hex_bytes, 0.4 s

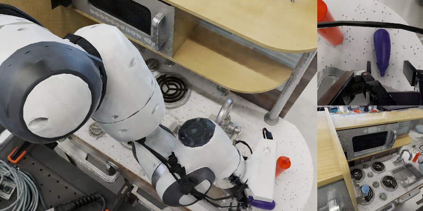R 227 865 244, 48 87 -12, -23 0 -97, 53. Camera 911, 0 86 51, 100 0 0

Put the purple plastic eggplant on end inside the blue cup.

7D280387D80080080062C
